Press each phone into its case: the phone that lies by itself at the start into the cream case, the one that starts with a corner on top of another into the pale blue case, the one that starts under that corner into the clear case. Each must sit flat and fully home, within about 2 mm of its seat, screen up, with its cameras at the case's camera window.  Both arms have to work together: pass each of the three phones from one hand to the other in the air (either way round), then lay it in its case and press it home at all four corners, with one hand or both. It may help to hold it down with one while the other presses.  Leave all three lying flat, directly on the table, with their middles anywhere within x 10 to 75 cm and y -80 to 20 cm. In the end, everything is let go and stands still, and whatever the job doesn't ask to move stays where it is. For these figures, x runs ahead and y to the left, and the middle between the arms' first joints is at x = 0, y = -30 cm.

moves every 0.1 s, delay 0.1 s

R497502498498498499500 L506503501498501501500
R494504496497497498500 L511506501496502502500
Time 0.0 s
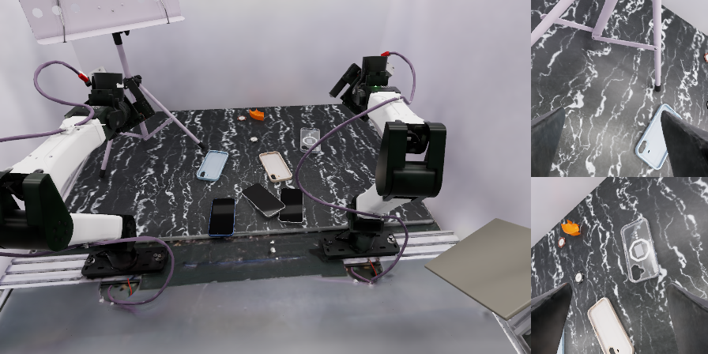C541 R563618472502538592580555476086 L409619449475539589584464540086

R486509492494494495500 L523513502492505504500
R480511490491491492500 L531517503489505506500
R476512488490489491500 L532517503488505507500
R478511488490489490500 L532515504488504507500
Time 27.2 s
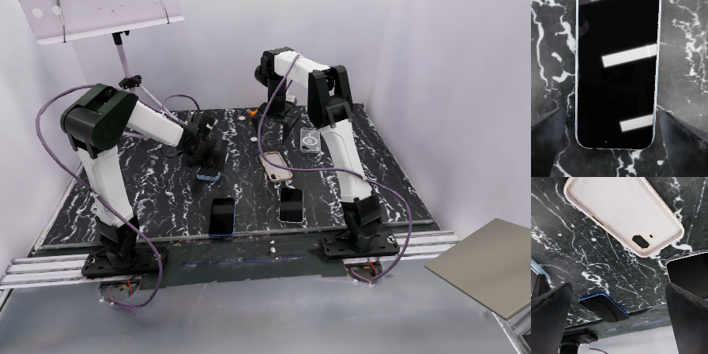C541 R508652469502600499591498458085 L455672460510572568599501484084

L507486540
L505498544498499500500
L503506534496500501500
L504505533497500501461
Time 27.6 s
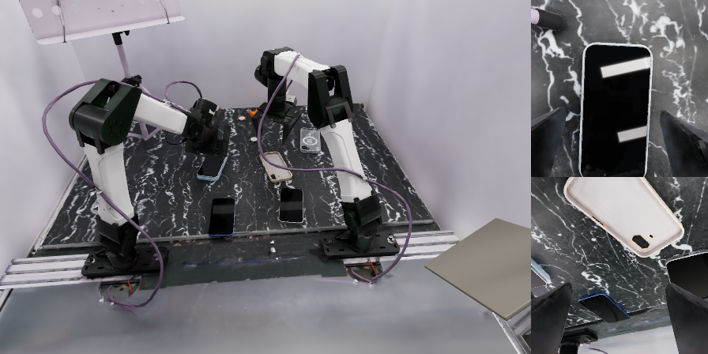C541 R508652469502600499591498458085 L458667475510570571599500486084

L505503533498500500461
L505505526498501500472
L503509517
L500518504497501500500
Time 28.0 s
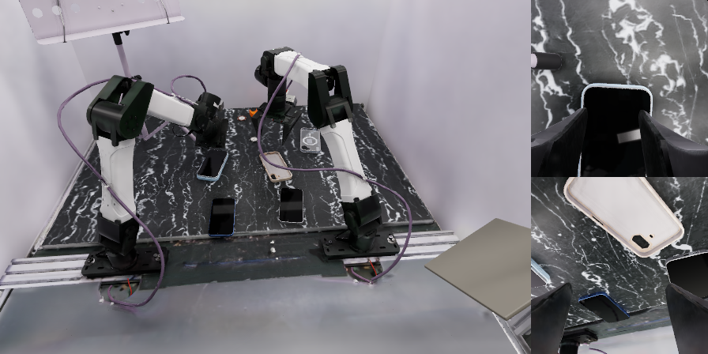C541 R508652469502600499591498458085 L459668482509570571599500486046

L501524500
L500528497495501501500
L498531493493501502500
L498524492494501501500
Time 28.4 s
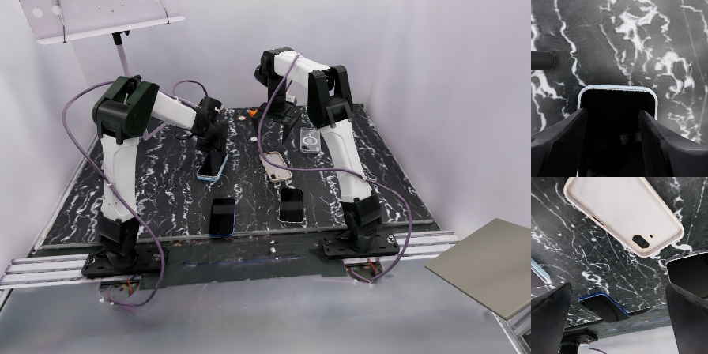C541 R508652469502600499591498458085 L459673483509572569599501486046

L498522492494501501500
L498521491494501501500
L497521491494501502500
L498515494496501501500
L499509497498500500500
L499494499499500500500
L500480501501500499500
L499479492
L497478483
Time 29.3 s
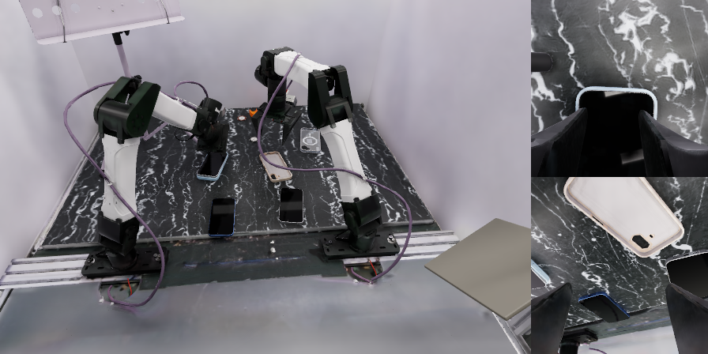C541 R508652469502600499591498458085 L459673482509572568599501486046

L496480470
L495486458
L496492461
L499492461
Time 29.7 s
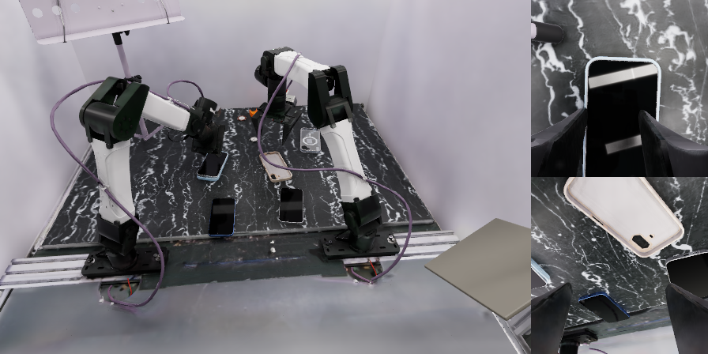C541 R508652469502600499591498458085 L456670472511573568599501484046

L498492462502498499500
L497492467502497499500
L498491472503497498500
L497491478503496498500
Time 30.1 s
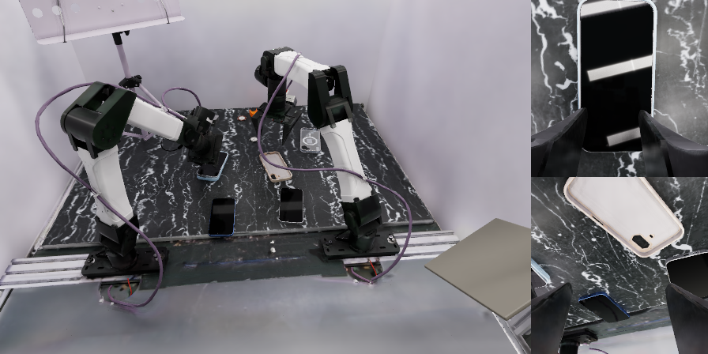C541 R508652469502600499591498458085 L456669461512573567598501482046

L496501484503496499500
L499508492503497499500
L500515497501497499500
L500521498500498500500
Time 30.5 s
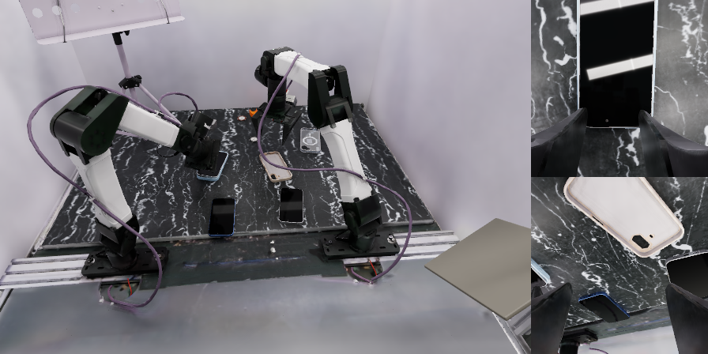C541 R508652469502600499591498458085 L455670456511573567599501483046

L500522496497498501500
L499523492495499501500
L499517492495499501500
L499515492495499501500
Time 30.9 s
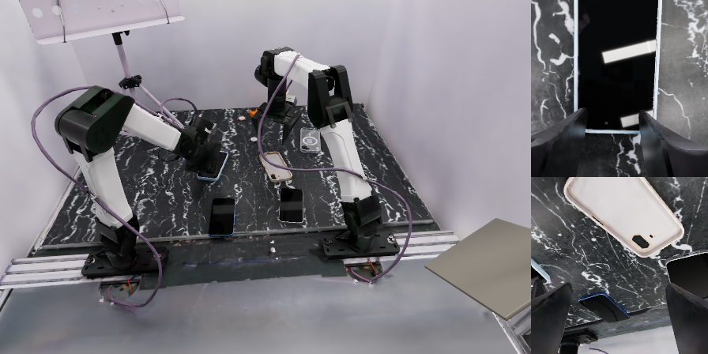C541 R508652469502600499591498458085 L455674456510573567599501484046

L498515492495499501500
L498515492496499501500
L500502497499499500500
L501490502502498499500
L501480505502498499500
L501471508502498499500
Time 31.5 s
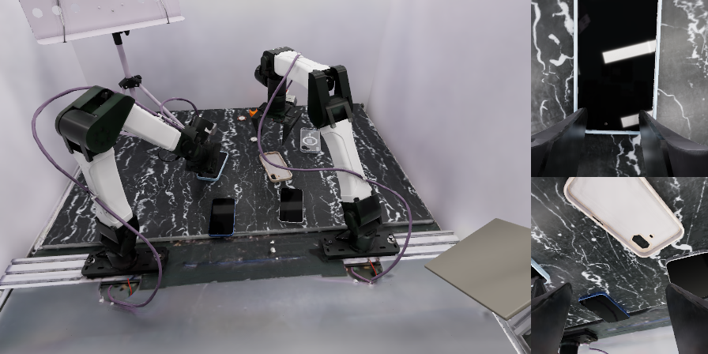C541 R508652469502600499591498458085 L455674456511573568599501484046

L501464521502498499500
L501458534503498498500
L501464531503498498539
L498479521501499499539
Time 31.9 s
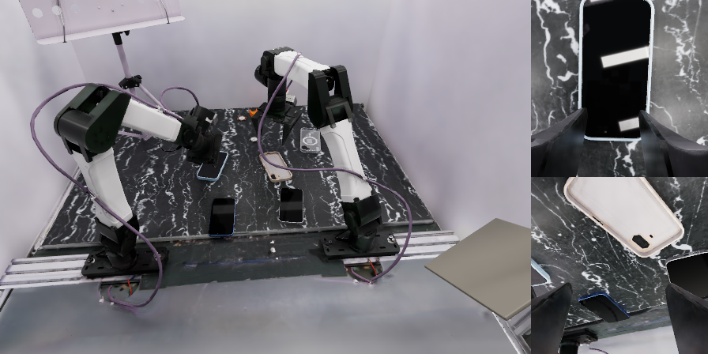C541 R508652469502600499591498458085 L456665462511571569599500485051

L498496505498501502528
L498502499497501502500
L499498501
L500495503
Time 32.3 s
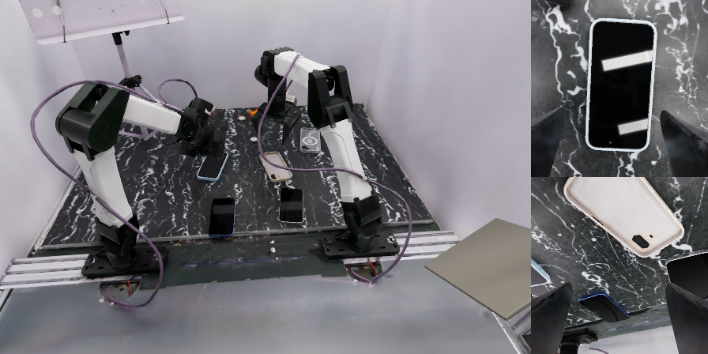C541 R508652469502600499591498458085 L455663465509572569599500487084

L501494504
L501494504
L501494504
L500496503
